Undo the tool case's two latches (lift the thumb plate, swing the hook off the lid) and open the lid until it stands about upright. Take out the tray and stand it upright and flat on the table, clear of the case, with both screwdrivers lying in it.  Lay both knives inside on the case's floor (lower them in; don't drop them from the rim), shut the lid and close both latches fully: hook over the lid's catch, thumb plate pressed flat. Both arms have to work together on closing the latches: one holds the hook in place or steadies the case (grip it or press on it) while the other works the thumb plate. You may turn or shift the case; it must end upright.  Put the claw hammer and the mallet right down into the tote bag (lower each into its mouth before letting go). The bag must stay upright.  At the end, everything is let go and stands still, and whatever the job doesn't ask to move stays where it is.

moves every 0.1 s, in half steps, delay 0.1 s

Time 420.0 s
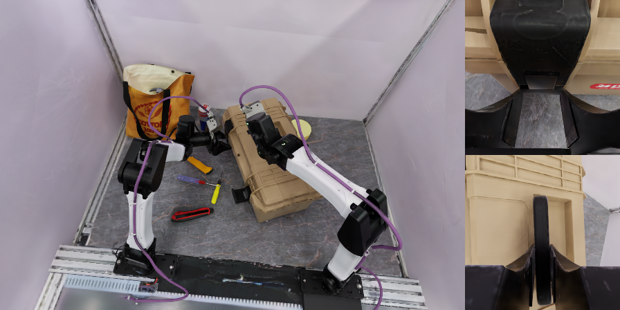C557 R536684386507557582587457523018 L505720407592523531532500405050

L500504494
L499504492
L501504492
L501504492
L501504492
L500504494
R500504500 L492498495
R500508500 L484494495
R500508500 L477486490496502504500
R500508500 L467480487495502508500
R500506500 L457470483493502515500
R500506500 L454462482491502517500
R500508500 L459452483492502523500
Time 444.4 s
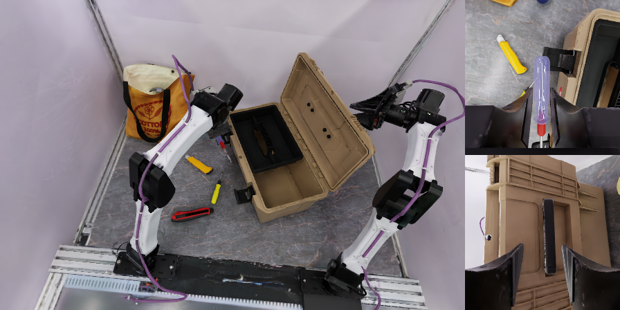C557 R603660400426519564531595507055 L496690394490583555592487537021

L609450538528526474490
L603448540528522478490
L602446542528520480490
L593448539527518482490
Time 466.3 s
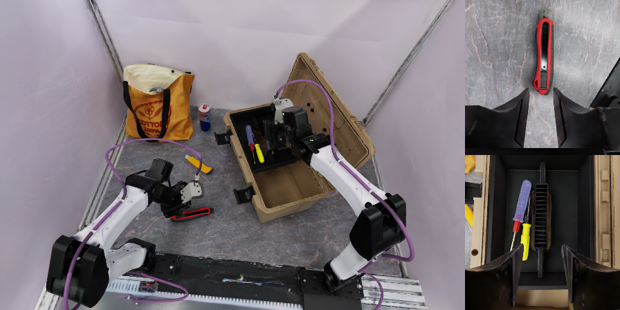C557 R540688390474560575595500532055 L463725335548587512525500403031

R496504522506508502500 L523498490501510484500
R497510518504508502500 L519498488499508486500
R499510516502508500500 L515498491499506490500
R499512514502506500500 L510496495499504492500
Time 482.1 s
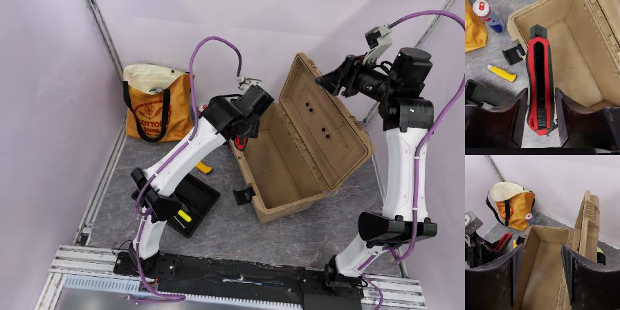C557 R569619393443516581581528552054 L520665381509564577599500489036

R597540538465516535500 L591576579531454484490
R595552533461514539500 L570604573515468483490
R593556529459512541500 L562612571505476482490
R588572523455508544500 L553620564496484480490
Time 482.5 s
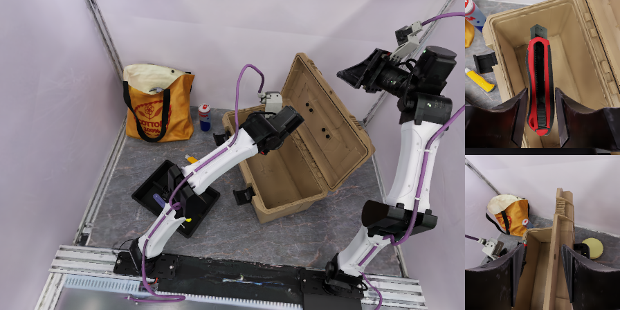C557 R586622398449517584579547539054 L535685389499560580600498503036

R584584519453504546500 L547632562490490479490
R581616506446496550500 L541646557482496477490
R578642492438488557500 L540656549476500476490
R562670473435476565500 L537650539474502476490
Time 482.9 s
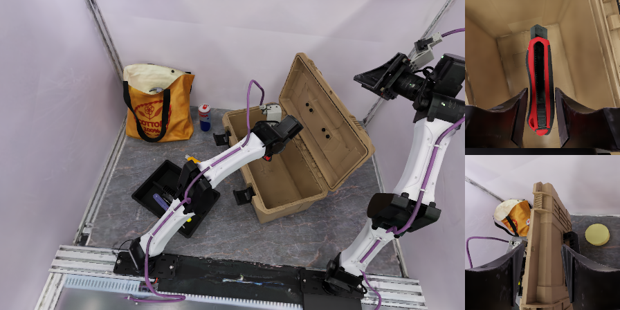C557 R600631399448522583569568525054 L539708396500568573600494506036

R547686460433468571500 L533644532474502476490
R514666475445466569500 L526616520478502480490
R490628495461468561500 L521586514484502479490
R475574516479474542500 L519560513488502481490
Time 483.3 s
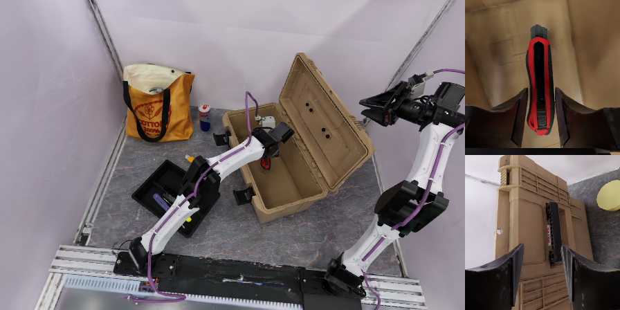C557 R607653396435526572546589509054 L541728398504578563599489507036

R474536532490482527500 L515548511491500483490
R478516528497488516500 L513542513493500487490
R483506517501490510500 L507544511493498489490
R492506505499494508500 L503536510495498492490
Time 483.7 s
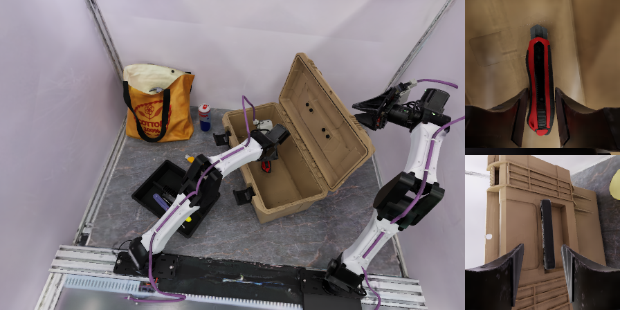C557 R604659400428521566534594507054 L543736398511582557598483506036

R496510500499494508500 L501524508498498494490
R496512500497494508500 L501512510
R496512500496494506500 L501504510504496496490
R496514500496496506500 L499504510504496498490
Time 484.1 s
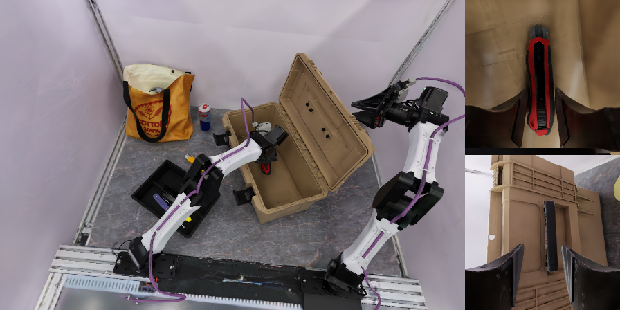C557 R604658400427520565533594508054 L543739398512583555598482506036

R498514500496496504500 L497504510
R500512498 L497502510
R500510500 L497502508
R500510500 L494500504
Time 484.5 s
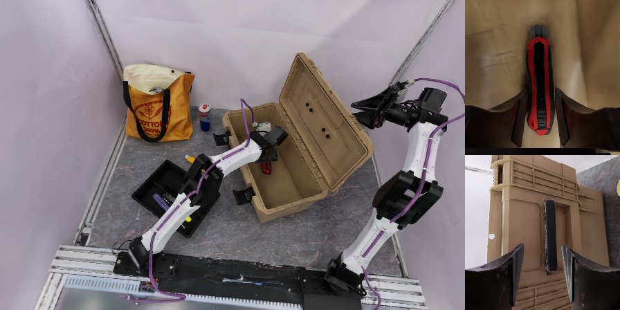C557 R603659400426519564531595508054 L544739399513582556598480507036

L494500502
R500496498 L494500502
R500496498 L494500500
R500494498 L494500500
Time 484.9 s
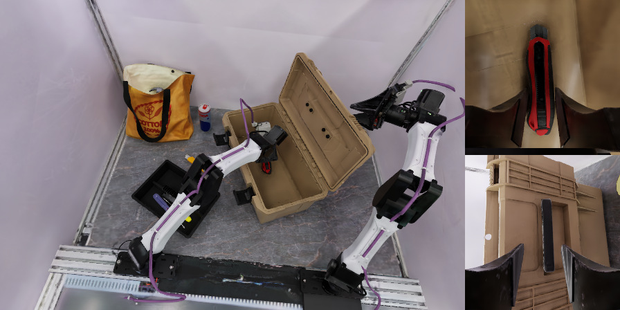C557 R604660400425519563530595507054 L544739399513582556598480507036

R500494498 L494502500
R500494500 L496500500
R500494500 L496500498
R500496500
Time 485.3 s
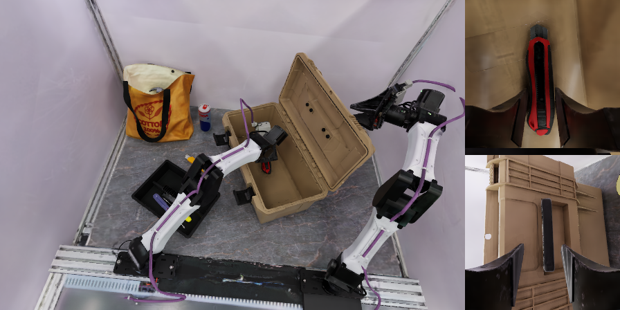C557 R603660400425520563531595507054 L543739400512582556598480508036

hold
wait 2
L500500498498500500523
L500500498498500500523
L500500498498500500522
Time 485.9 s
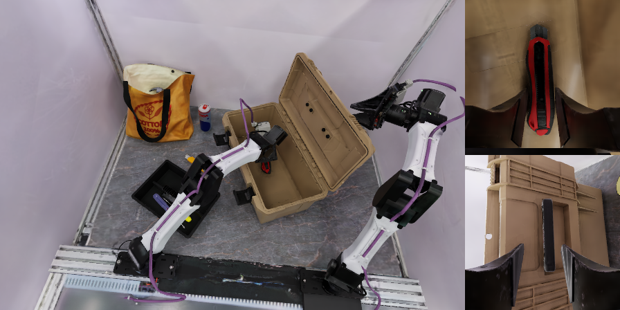C557 R604660400425519564531595507054 L544739400512581557598480508055

L496504496
L496492496
L496480496
L498458494503514510500
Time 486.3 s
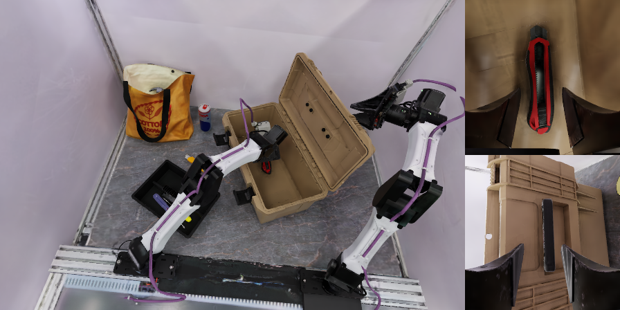C557 R604660400425519564531595507054 L543739399511582556598481508057

L506438496511526513500
L512404495520546523500
L513372491528562530500
L513336489535574535500
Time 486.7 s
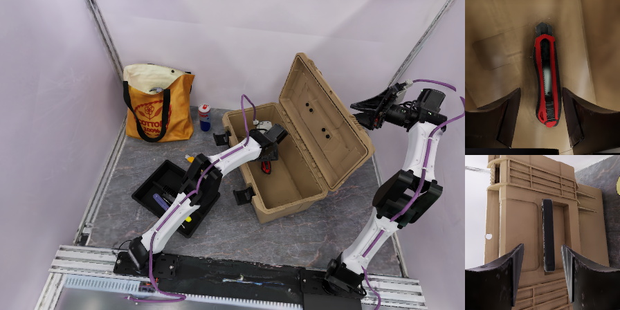C557 R604660400425519564531595507054 L540735398509583555600493495058

L515310483539580539500
L513290481543582541500
L507286481545582543500
L492294477544580547500
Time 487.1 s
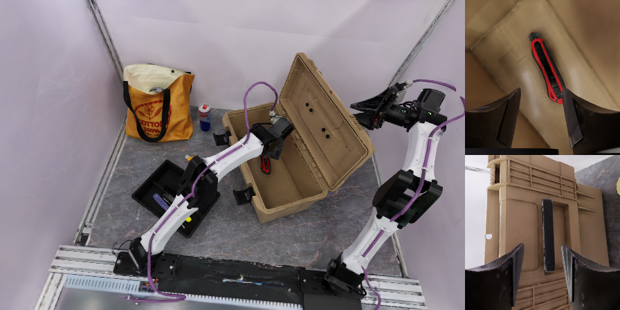C557 R604660400425519564531595507054 L540715396514577562590516460058

L482302473542578551500
L470302470542574553500
L457300465543572557500
L425324462530552548500
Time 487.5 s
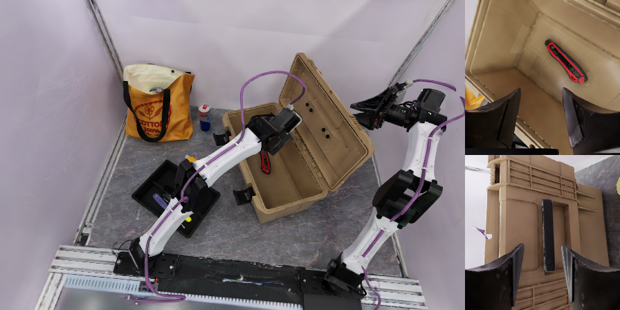C557 R604660400425519564531595507054 L535693393516572567563545437058

L399348462519530537500
L386414473501492512500
L384480483485462491500
L385528497478438478500
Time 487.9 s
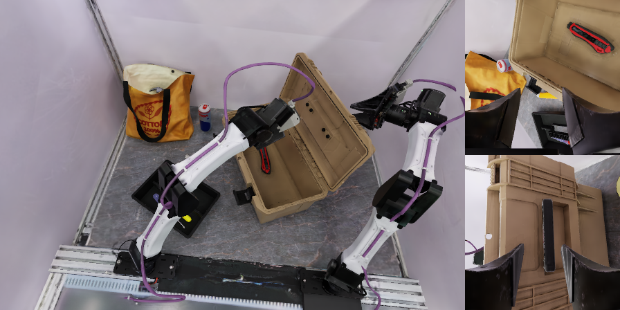C557 R604660400425519564531595508054 L520677387511571569552555435058

L390550501475424468500
L395542494483418461500
L397520486491416457500
L398504484496412454500
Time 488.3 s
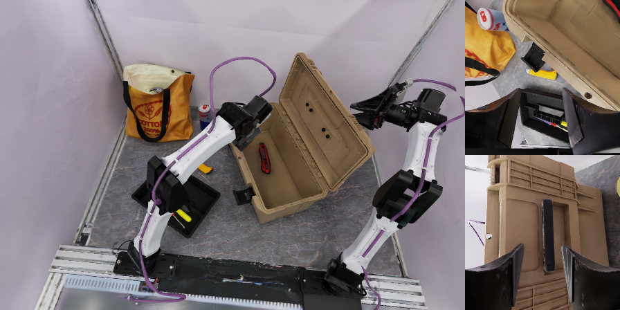C557 R604660400425519564531595507054 L500690388490581558578542453058

L401496486503410456500
L407508487503408458500
L411524487501410462500
L423538488503408464500
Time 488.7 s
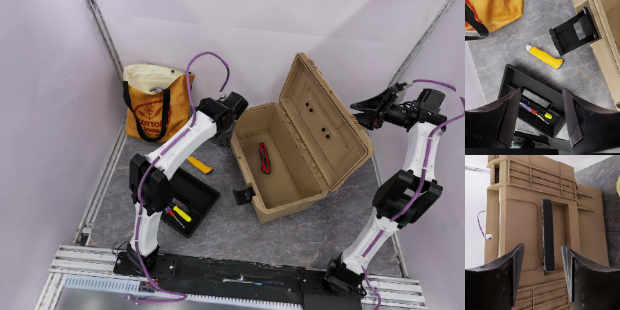C557 R604660400425519564531595507054 L485693386479584550594531487058

L431544491505408465500
L448550496507408467500
L458556501509408467500
L473568510514408469500
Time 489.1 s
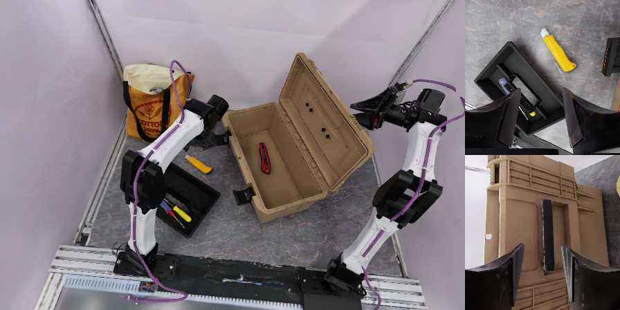C557 R604660400425519564531595507054 L470703385467587536591520536058

L485588515514406471500
L510600527516416475500
L531612536518424476500
L543598535517444481500
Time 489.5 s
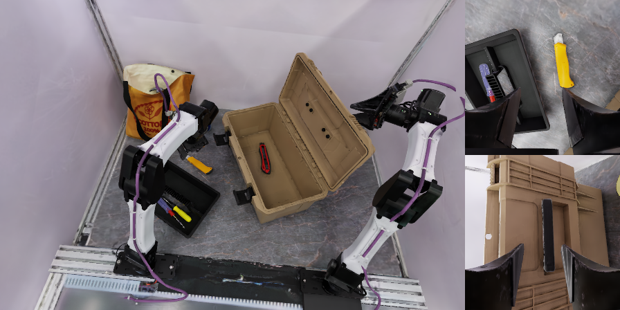C557 R604660400425519564531595507054 L467716387460588525570512571058

L545578531517458485500
L538542525515474487500
L531520518513486489500
L527510510507494491500
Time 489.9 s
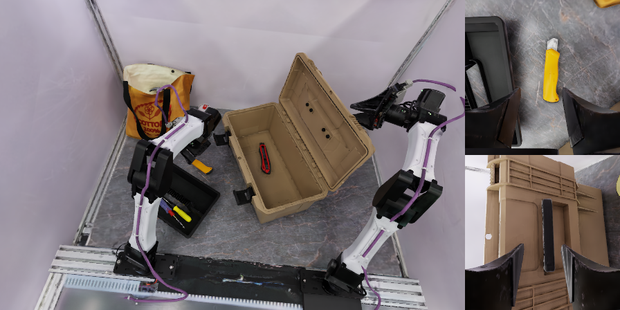C557 R604660400425519564531595507054 L469724390459588523556505582058

L522508504506498494500
L520508502504500494500
L520508500
L518506501
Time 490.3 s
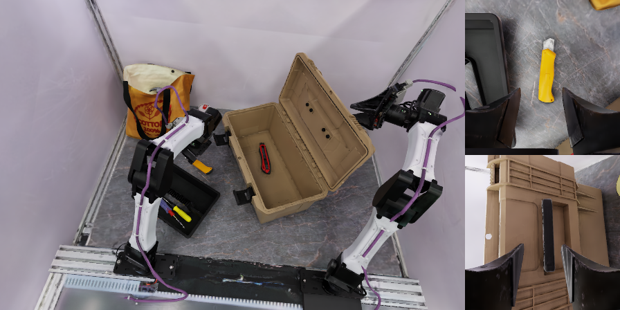C557 R604660400425519564531595507054 L470725391460588524555502583058

L514504499
L508502499
hold
hold
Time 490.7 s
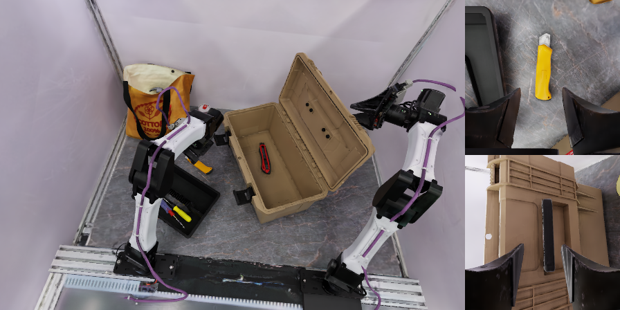C557 R604660400425519564531595507054 L472725391462589525556500583058

hold
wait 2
L496512502
L496526504
L495546508498502500500
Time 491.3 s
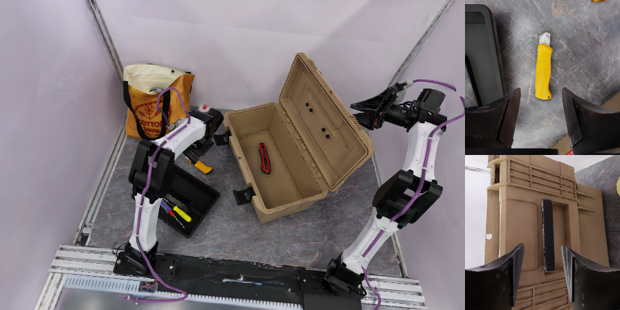C557 R603660400425519564531595507054 L472726391462589525556501583058

L495558512
L495552514500504500500
L495548514
L491536517
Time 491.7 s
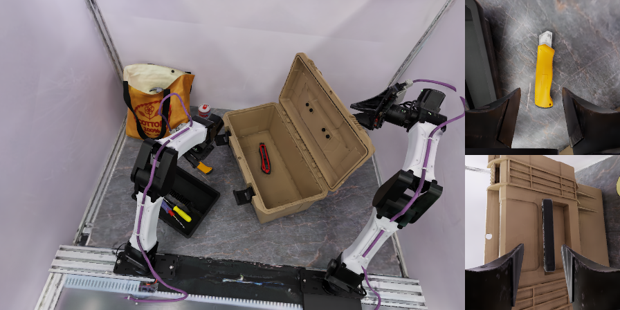C557 R603660400425519564531595507054 L472733391462589524556501583058

L489532517
L487532515
L487528511
L489524511
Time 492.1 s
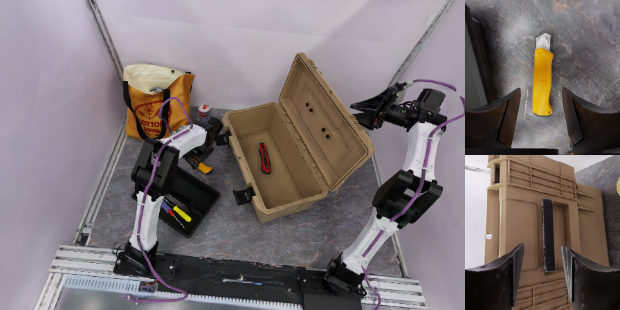C557 R603660400425519564531595507054 L472738392463589525557500582058

L489522509
L489524509
L487526507
L487522507
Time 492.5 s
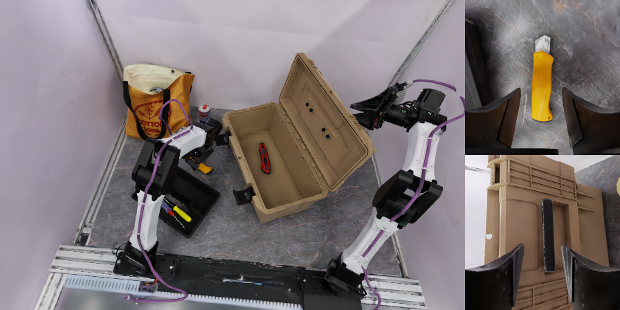C557 R603660400425519564531595507054 L471740392463589526557500582058

L488516505
L490508505
L490506505
L490506503
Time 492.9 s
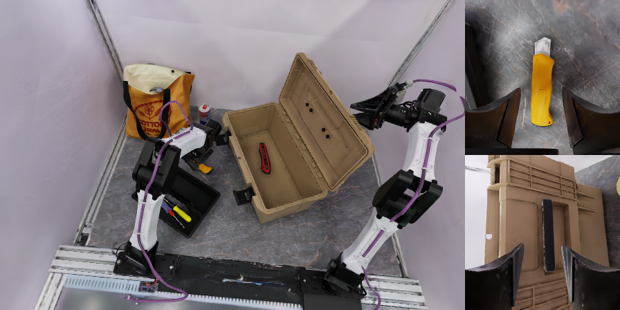C557 R603660400425519564531595507054 L471742393463589526557500582058

L490506503
L492506503
L494506502
hold
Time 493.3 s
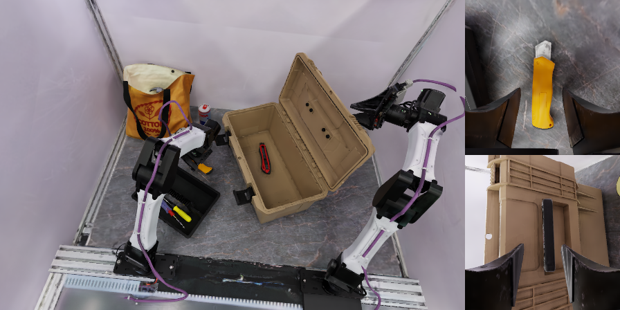C557 R603660400425519564531595507054 L470742393463589525557501582058

hold
hold
hold
L502498502500500500460
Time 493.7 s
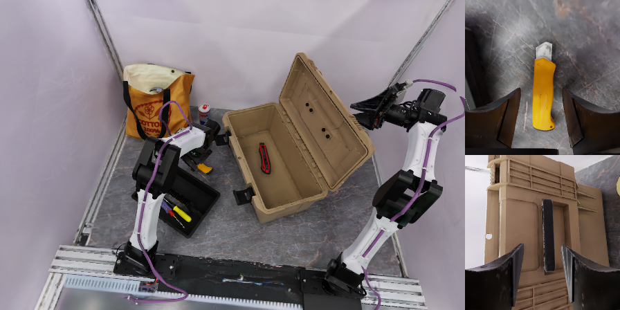C557 R603660400425519564531595507054 L470743393463589525558501582058

L502498502500500500460
L502498502500500500460
L502498502500500500472
L502498502500500500472
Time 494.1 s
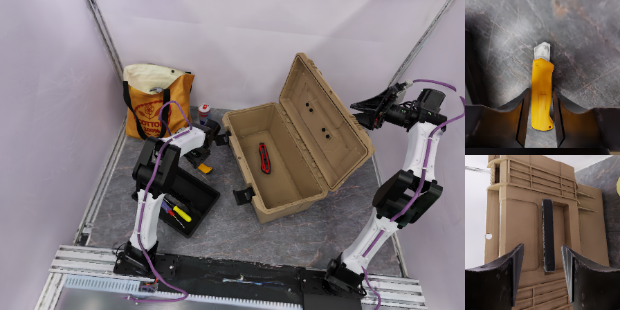C557 R603660400425519564531595507054 L470743393463589526558501582029

L502498502500500500472
hold
hold
hold
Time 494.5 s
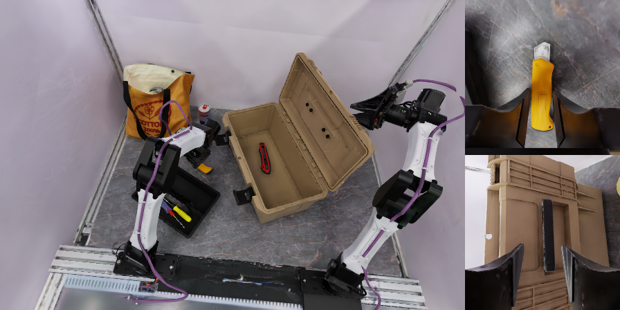C557 R603660400425519564531595507054 L470743394463589525558501582029

hold
L502468502
L500436502
L496388494498504506490
L489350483497508512490
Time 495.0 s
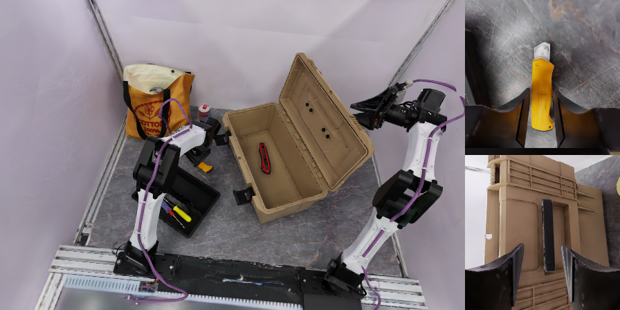C557 R603660400425519564531595507054 L471738395463589525558501582029

L479322458494526531490
L469304434496540548490
L494298424508546546490
L523300430517546537490
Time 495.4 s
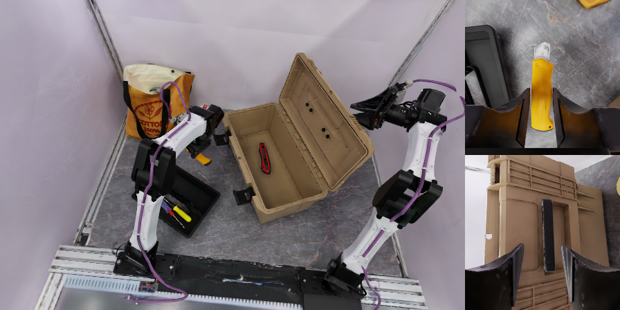C557 R603660400425519564531595507054 L471716390456585529568511573029

L558316447533534513490
L577332464542522493490
L596352472546512476490
L609360479549506464490
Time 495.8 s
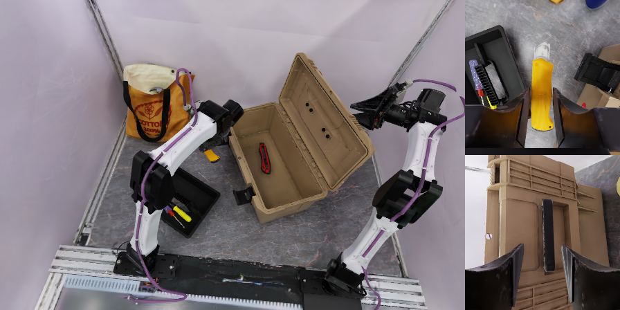C557 R603660400425519564531595507054 L486694384464580548580500560029

L621368484555502460490
L627374488559500459490
L636384489562502467490
L644396497564502473490
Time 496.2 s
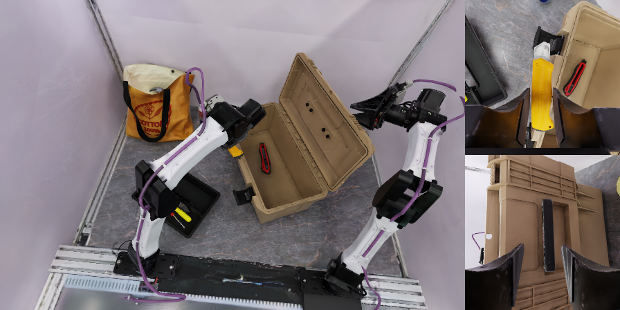C557 R603660400425519564531595507054 L507679380481572567582474551029

L650422488558516493490
L649450478549526512490
L628500470529538532490
L608532469513548541490
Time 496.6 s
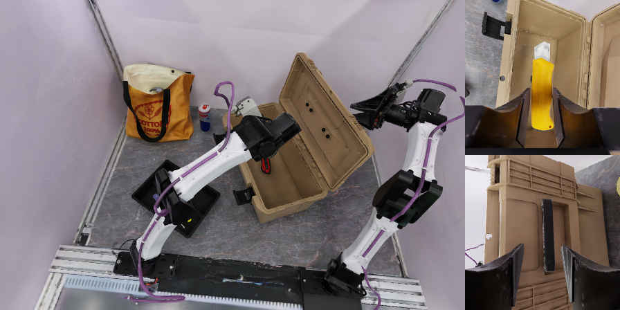C557 R603660400425519564531595507054 L530673376493559581587464534029

L581578480495548544490
L569606489485546539490
L561634491474542532490
L561656487466540527490
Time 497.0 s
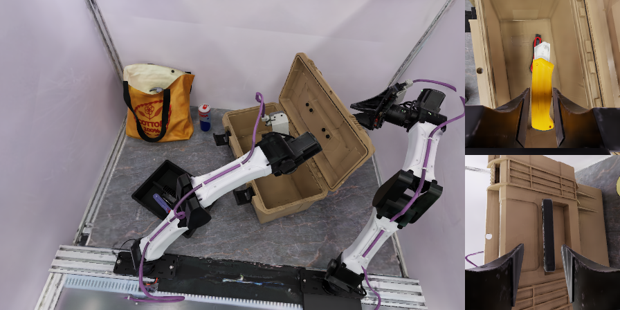C557 R603660400425519564531595507054 L544689371499562578599487511029

L555666484461536519490
L549664482461534513490
L535654481462528507490
L529640484464524503490
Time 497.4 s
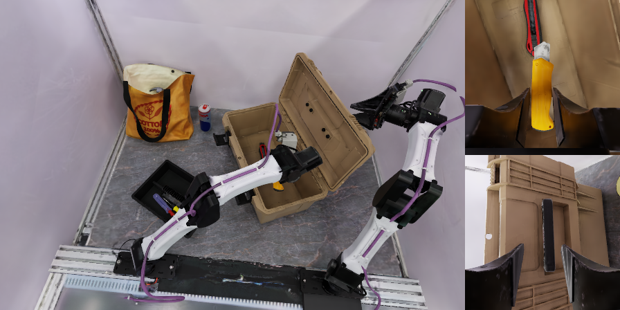C557 R603660400425519564531595507054 L549716366500578563600503496029

L525610486472518498490
L523586488478514496490
L517564489481512493490
L513550491485510493490
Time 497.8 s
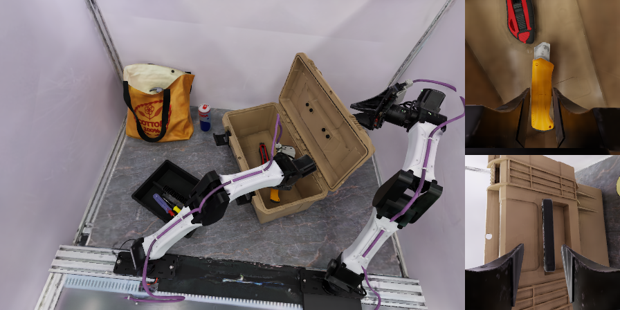C557 R603660400425519564531595507054 L550733363502586550599504489029

L509544493488508495490
L508542495490506495490
L506532498494504496490
L504520500496502496490
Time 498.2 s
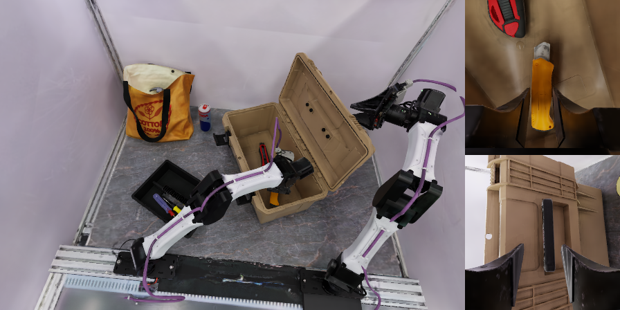C557 R603660400425519564531595507054 L550739362504589545599503486029

L506508504
L506502506
L504500506
L504500506
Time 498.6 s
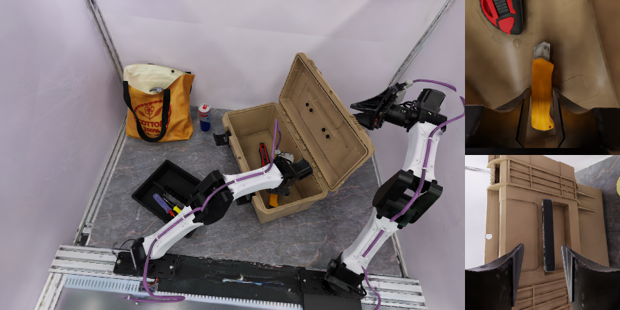C557 R603660400425519564531595507054 L550740361504590544599503485029

L502500506
hold
hold
hold
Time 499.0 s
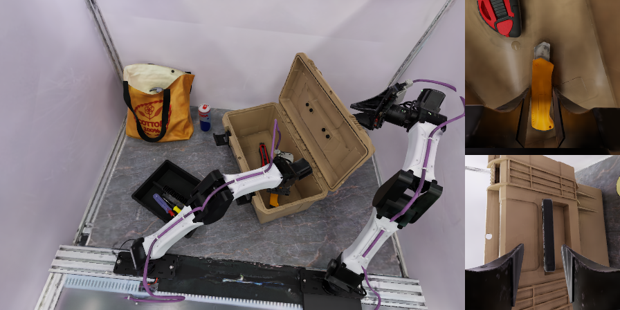C557 R603660400425519564531595507054 L551740362505590544599502485029

hold
hold
hold
hold
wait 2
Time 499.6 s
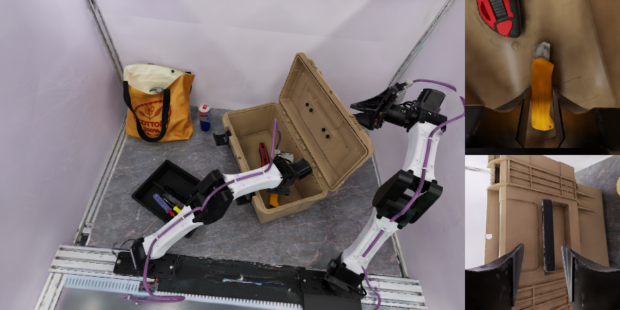C557 R603660400425519564531595507054 L551740362505590544599502485029

R500500500500500500488 L500498500500500500530
R500500500500500500488 L500498500500500500530
R500500500500500500491 L500498500500500500528
hold
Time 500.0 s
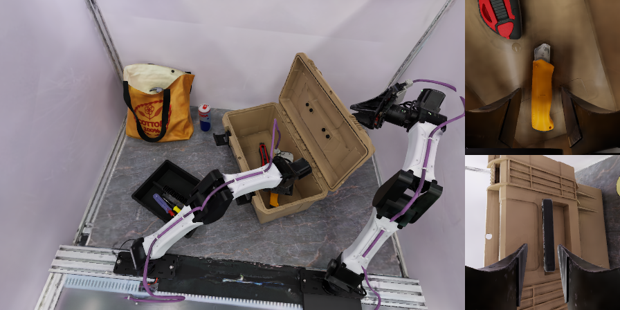C557 R603660400425519564531595507043 L551740362505589544599501485056

L502486496
L502474496
L504444500504512500500
L506414504506526500500
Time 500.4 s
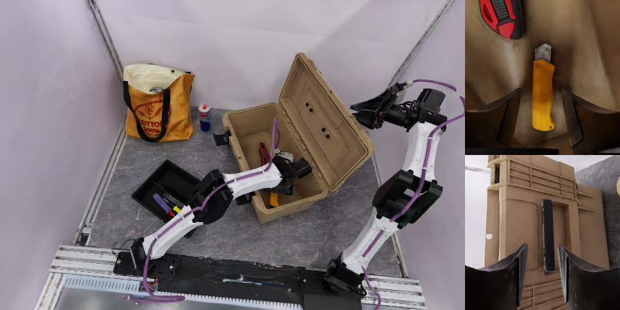C557 R603660400425519564531595507043 L551739363505590544599501485057

L507370508514546501500
L507320511520562498500
L503280518528572496500
L498264520534578495500
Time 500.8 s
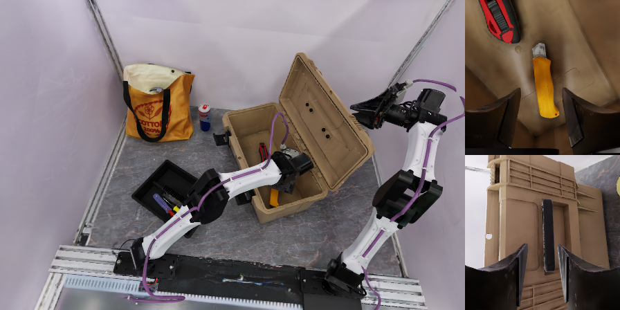C557 R603660400425519564531595507043 L551725363514588546593504463057

L484272521536580497500
L472292520538580501500
L458308525538582499500
L450314528540582495500
